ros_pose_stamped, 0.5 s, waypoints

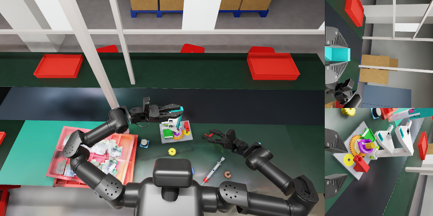R 420 -263 183, 55 65 -53, 76 -64 0, 43. L 431 -51 469, 21 -97 -9, -98 -21 5, 26. Camera -89 12 1319, 53 3 -85, 3 -100 -2
right_pose: {position: {x: 0.4203, y: -0.2634, z: 0.1833}, orientation: {x: -0.793, y: -0.369, z: -0.440, w: 0.205}}
right_gripper: {position: 0.0428}
left_pose: {position: {x: 0.4314, y: -0.0508, z: 0.4695}, orientation: {x: 0.585, y: -0.450, z: 0.515, w: 0.436}}
left_gripper: {position: 0.0258}

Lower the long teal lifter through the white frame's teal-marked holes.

right_pose: {position: {x: 0.4201, y: -0.2635, z: 0.1833}, orientation: {x: -0.793, y: -0.368, z: -0.440, w: 0.205}}
right_gripper: {position: 0.0437}
left_pose: {position: {x: 0.4536, y: -0.0529, z: 0.4543}, orientation: {x: 0.551, y: -0.459, z: 0.530, w: 0.453}}
left_gripper: {position: 0.0000}
